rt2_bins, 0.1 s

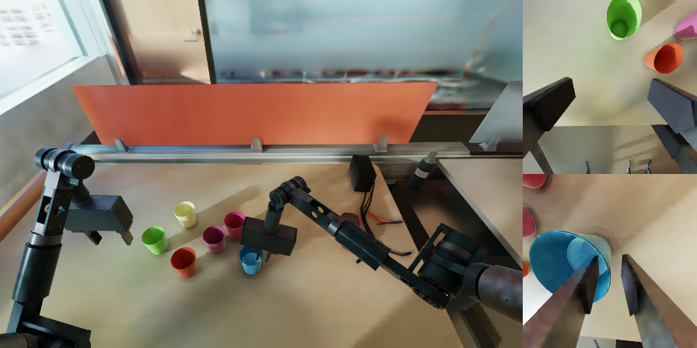R 518 10 82, 2 14 -99, -17 -98 -14, 23. L 481 415 230, 2 0 -100, -1 -100 0, 80. Base. Camera 104 1 809, 74 2 -67, 1 -100 -1

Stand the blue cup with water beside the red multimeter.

0 129 128 128 128 128 128 255 128 128 128 128 128 128 0 128 128 128
